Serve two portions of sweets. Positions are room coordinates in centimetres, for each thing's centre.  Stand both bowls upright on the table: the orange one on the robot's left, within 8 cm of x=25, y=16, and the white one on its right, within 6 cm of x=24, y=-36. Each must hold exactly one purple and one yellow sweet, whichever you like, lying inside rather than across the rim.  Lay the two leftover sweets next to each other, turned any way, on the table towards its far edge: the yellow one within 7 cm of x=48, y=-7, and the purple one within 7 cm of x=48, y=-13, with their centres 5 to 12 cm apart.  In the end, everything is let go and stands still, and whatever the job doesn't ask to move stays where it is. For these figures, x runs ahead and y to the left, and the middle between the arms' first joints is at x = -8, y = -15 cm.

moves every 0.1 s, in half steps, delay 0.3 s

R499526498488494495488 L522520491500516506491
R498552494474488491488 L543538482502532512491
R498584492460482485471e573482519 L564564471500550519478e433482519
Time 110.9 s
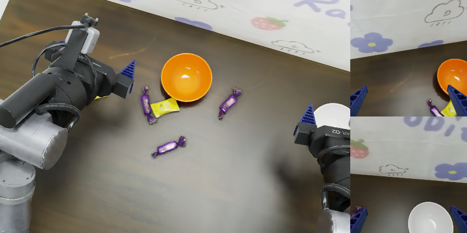C576 R576694301515556582598500483104e554691198 L470698333536559572589501455103e425692234

R497606490450478480477e584474528 L579578465499562523482e429476539
R500614487445476479467 L582586462500564525475
R496608489448476481477 L585582463501564523482
R500582492460482485479 L583580463501564523475
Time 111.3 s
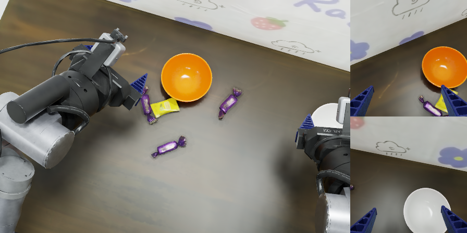C576 R576710299513575565599487496071e562688202 L483710327551564558567513427079e418690238

R498560494472488490489e523480535 L580580467501562525483
R501530497486494494494e524484517 L563562474500548519484
R501508497 L546544481500534513491
L521522493500516508495
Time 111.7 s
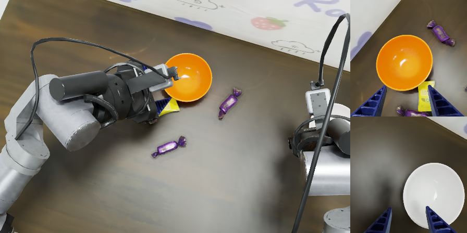C576 R575728297514590542596478515039e568685210 L501727319561573531522522405047e416686249

L505508496
hold
hold
hold
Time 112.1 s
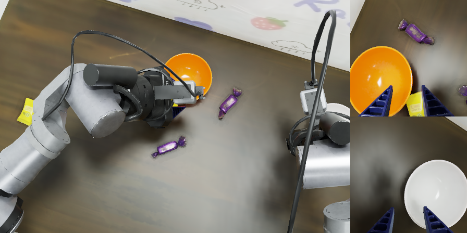C576 R576729297514590540596477517038e570683212 L506732317560577522506523403038e420685256

R502526508 L511524503
R505552515 L521546508
R503558510 L521548508
R502552506 L517542507
R501534504500502500488 L510528505500502500487
R498522501500502500488 L505516503500502500487e497494511
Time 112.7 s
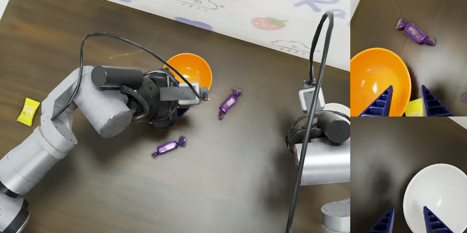C576 R577736300515590541596477517038e570684212 L510739318560577522506523403038e422685256

R496510501501500502468 L503506503499500498468e491492511
R497506499499500503473e510496499 L498502501500500500473
R499502498498500501488e511496501 L500500500500500500488
L500498500
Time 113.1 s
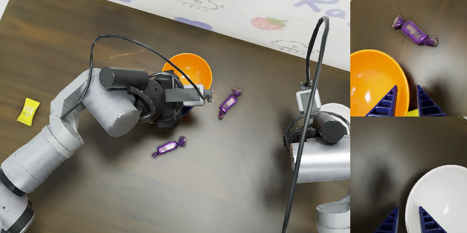C576 R577741301515590541596477516012e569684211 L511743318561577521506523403012e424685257

R500486500 L500484500
R500472500 L500470500
R501454504 L503452503
R503444503 L501444504
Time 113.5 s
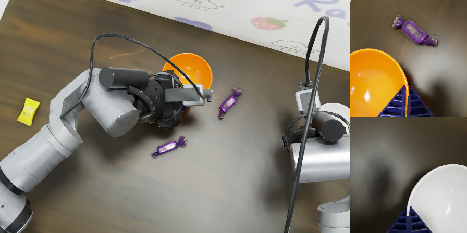C576 R577741300515591539596478516003e570683212 L511743318560577521506522403005e423684258

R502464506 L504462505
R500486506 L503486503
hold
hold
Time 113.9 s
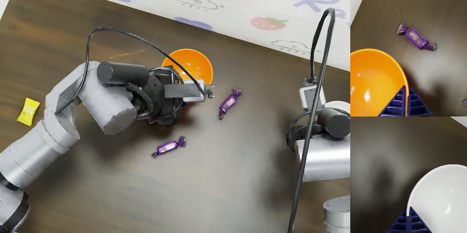C576 R577732300515590540596477516003e571682213 L511734318560577521506523403000e422683259

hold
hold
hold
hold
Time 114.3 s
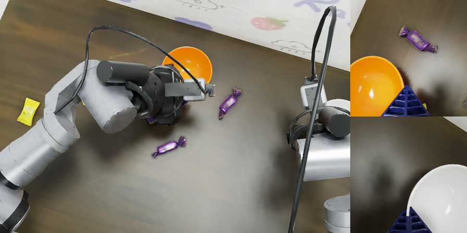C576 R577732300515590540596477516003e571683212 L511734318561577521506523403000e424683260

hold
R482500483500494500498 L496496508499484509520
R462502466500490500498 L493494513497470516520
R438506442500486500498 L511506513498472515531
R423504430500482500498 L512528517499472517520
R413506423501478502498 L514546512499486511510
R411504425501478502498 L519552509
R418510427500480500498e499504444 L509540508499500503489
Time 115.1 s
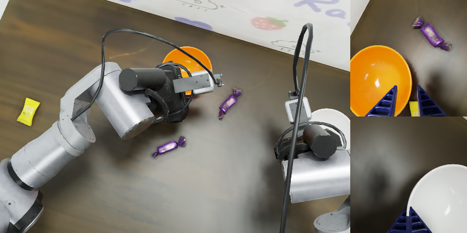C576 R565732290511590541594477526003e570685205 L510736322544584532526523406036e430684260

R425516434500482500498e500500448 L505520503500500500489e497492516
R455536458498488501498 L503506503502500499468e488490516
R480552483 L498504501501502502472
R500540494 L504500499500502500487
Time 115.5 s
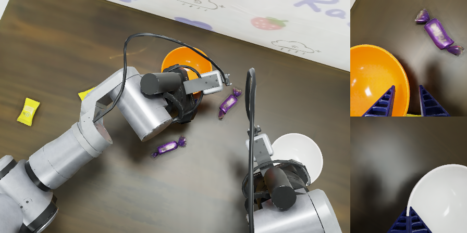C576 R548734275505590543589477539003e568687193 L513743324543584533527522406027e434684261

R500520494 L503498501500500500495
R501508497500500500522 L503484501500500500495
R501506497500500500522 L501472502500500500495
R501504497500500500515 L503454503e490486520
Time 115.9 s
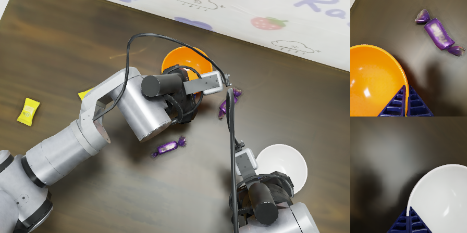C576 R546741274503590543589478540003e567687189 L513744324543584532527523406005e432683263

R501502497 L503444501e489484524
R500478492 L504464501
R500456487 L504488501
R499442490
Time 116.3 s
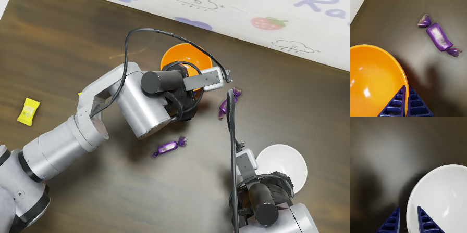C576 R546741274503590543589478540024e568687189 L513736324542585532527522406005e432682264

R501436489
R498460494e515494514
R501488502e513494508
hold
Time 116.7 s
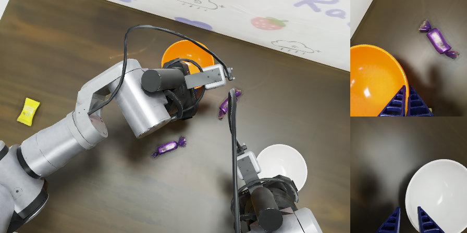C576 R546731270503591542589478541024e569687190 L513735324543584532527522406005e431681266

hold
hold
L479484494500490500495
L458468486500480500495
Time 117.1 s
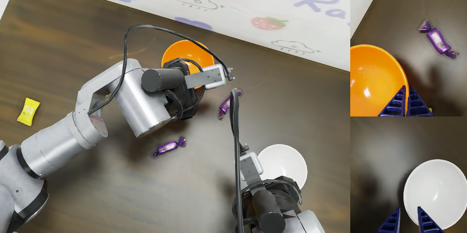C576 R546729270503590543589478540024e570686191 L513735324543584532527523406005e430681265

L423470476502466499495
L397480467502454499495
L389494460500450500495
L389498460500448500495
L387500460500448500495
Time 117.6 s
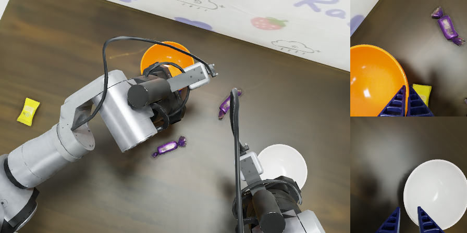C576 R546729270503590543589478540024e570686191 L497729320533584543550523416005e423684258

L387500460500448500495
L387504460500446500495
L387508460499446498495
L403534464497456499495
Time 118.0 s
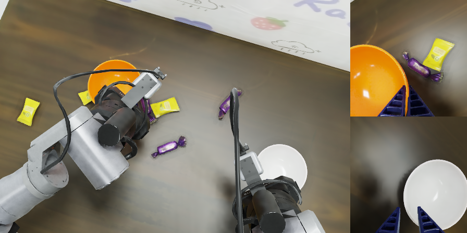C576 R546729270503590543589478540024e570686191 L473729312514584552578523442005e415687243

L415558470498462501495
L452566480498478501495
L482566489498492501495
L496544495e507502481
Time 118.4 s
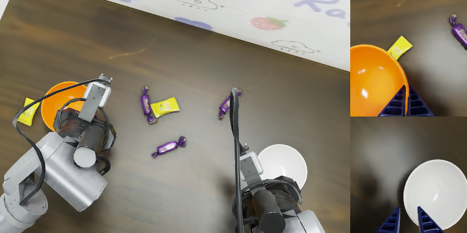C576 R546729270503590543589478540024e570686191 L452735306496584554594522473005e410688230

L498522494
L499508498501500502519
L497506499501500502519
L501504496500502500513
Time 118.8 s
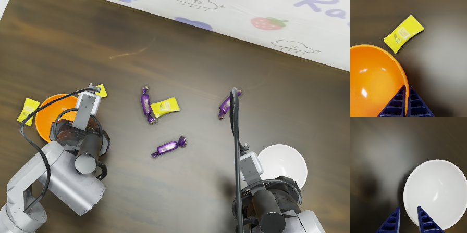C576 R546729270503590543589478540024e570686191 L450743304494584553595522476005e409688224

L499502498
L502484493
L502466487
L487438493498492494519
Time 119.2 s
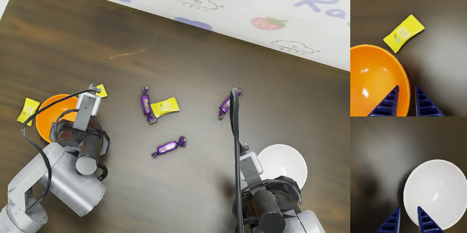C576 R546729270503590543589478540024e570686191 L450744304493584554594523476023e409688224

L470420499498484488519
L441430531501472477540
L417454549499462471540
L420468546500466479540
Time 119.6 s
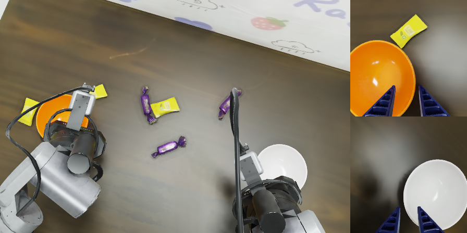C576 R546729270503590543589478540024e570686191 L447732303494585552596518481040e408687224

L445478532500476485530
L474490517500488492517
L489498506499496498506
hold
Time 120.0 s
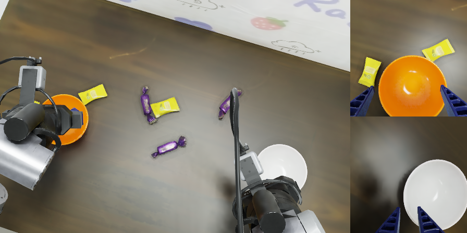C576 R546729270503590543589478540024e570686191 L434725311498587550600501503097e406686226

hold
hold
R491504526501510504500 L480492498508514500487
R483508553505522509500 L461482496516526497487
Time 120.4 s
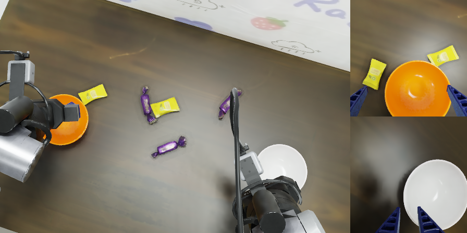C576 R546729270503590543589478540024e569686192 L433724311498587550600500504102e404686225

R473512586509534516510 L429492489526540496467
R468518604509542522510 L412504486536554495473
R467520613509546522512e454502581 L406558481530544497471e437404398
R468522613509546522507e464492585 L414602485524534497483e449424457
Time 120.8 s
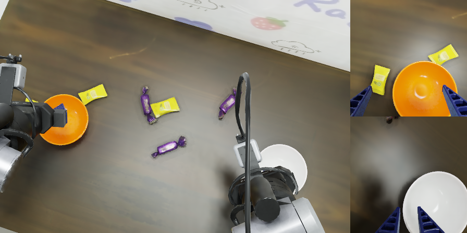C576 R543731281504589546595482525028e564688199 L428722312513579559598497483078e397679215

R466524611510542520509 L436606484512518498489
R469528606509544520507 L458588488504506501500
R475532575505530515506e478482557 L485546492
R483534547503518510500e502482541 L497514497
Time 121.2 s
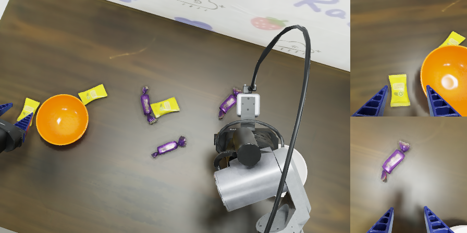C576 R536735305506585552600498490042e555688213 L414736310533567567590500456048e386665202

R496522520501508502500
R497506503
R496500499
R496500499
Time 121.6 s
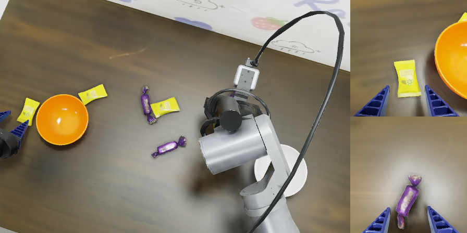C576 R533741317508584553596507474047e550685222 L412741309533567567590500456047e385664203

R496500499
R496500499
R496500499
hold
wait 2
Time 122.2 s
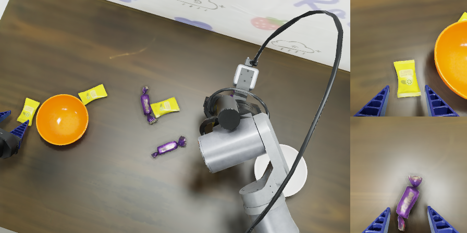C576 R533741317508584553596507474047e550685223 L412742309533567567590500455047e385665204

R497522503 L504520505
R496544508500502500500 L506540511498502501500
R498548507 L506544511
R500542506e522488518 L504536513
R502526506e534484521 L502524508
R512514505 L501516504
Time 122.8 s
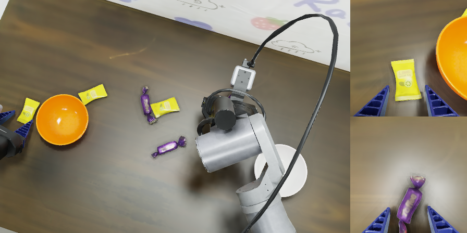C576 R532747318508584553596507473047e550685224 L413747311533567566589500455047e386667206

R503506503499500498460 L500508500500500500460
R504502499500500500460 L499502498500500500460
R499500498500500500467e527488512 L499502496500500500467
R502500499500500500478e531484518 L499502496500498500467
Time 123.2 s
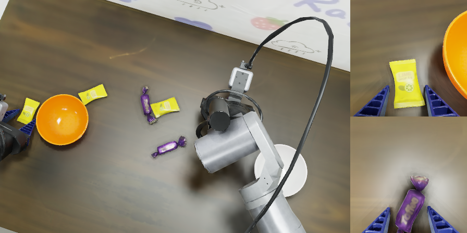C576 R532751319509585553596507473033e554683226 L414751312534567566589500454034e386669209

R507480502501498497478 L499488498500498500467
R504462501499500498478 L499474498
R514436479501512502490 L498458501
R531414459503524503490e547494483 L498450501
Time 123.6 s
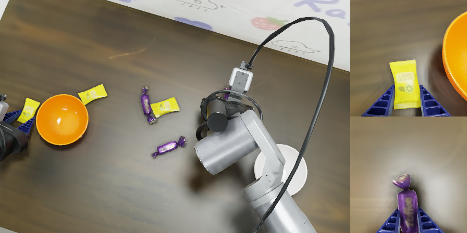C576 R532750319509585553596507473022e557681227 L414750312533567566589500455033e386669208

R544422432506536505490e550502465 L499466503
R548434418506542506490 L499488503
R555466401504546507490
R560484399506550506490
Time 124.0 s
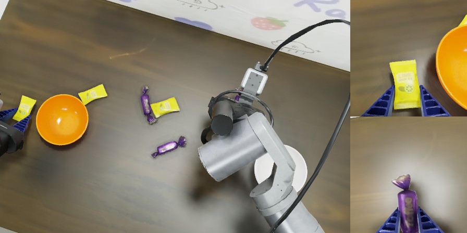C576 R539734311517584552590509457022e561682223 L414742312533567567589500455033e386667206

R558500392505550509490
R555502397505550509490
R541512422502538506490
R523518447501522504490
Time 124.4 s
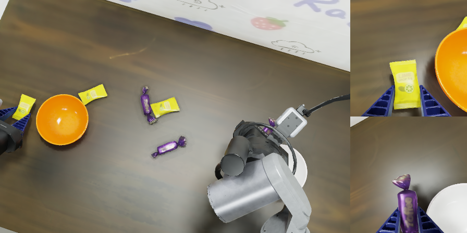C576 R552729290531583546566516427022e565686209 L414742312533567567589500455033e385667206

R510512472501510502490
R500504492
R494500502
R494502500
